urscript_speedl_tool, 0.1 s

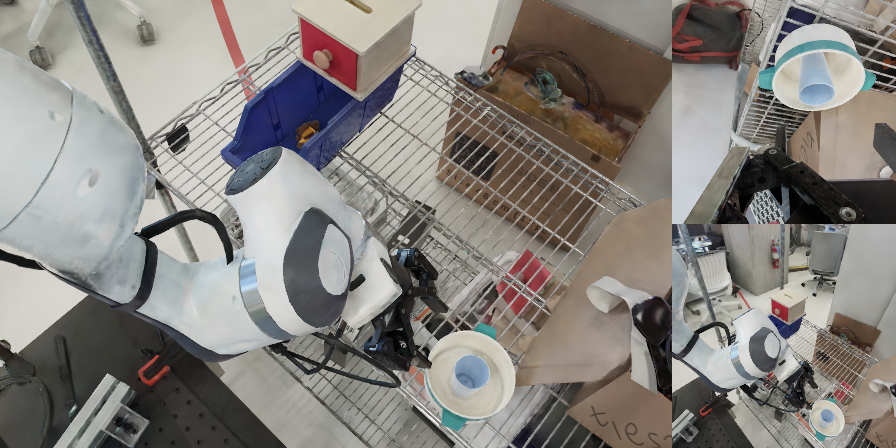R 122 759 264, 59 78 -21, 34 -1 94, 73. Camera 925, 0 87 49, 100 0 0

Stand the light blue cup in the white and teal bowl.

speedl(in_tool([0.000, 0.000, 0.000, 0.00, 0.00, 0.00]), a=5)
rq_move(44)
